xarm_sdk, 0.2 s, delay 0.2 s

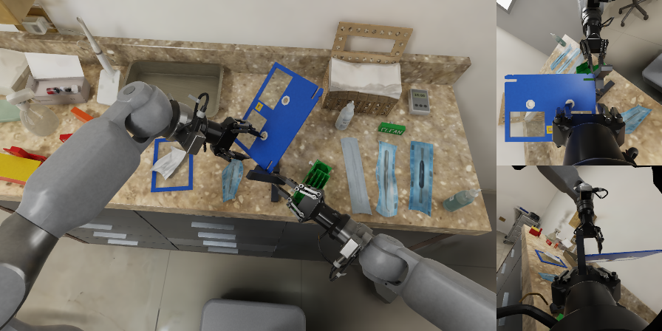R 472 -23 130, 58 81 -3, 65 -45 62, 20. L 546 37 159, 18 -69 -70, -64 46 -61, 59. Camera 176 24 821, 43 3 -90, 8 -100 0
right.set_servo_cartesian([471.9, -23.1, 130.3, 92.4, -51.9, 142.4])
right.set_gripper_position(192)
left.set_servo_cartesian([545.6, 37.1, 159.0, -138.9, -20.8, -142.9])
left.set_gripper_position(573)

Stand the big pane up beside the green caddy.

right.set_servo_cartesian([481.8, -30.2, 138.6, 91.8, -51.9, 142.5])
right.set_gripper_position(0)
left.set_servo_cartesian([545.7, 37.4, 158.4, -138.9, -20.8, -142.9])
left.set_gripper_position(177)
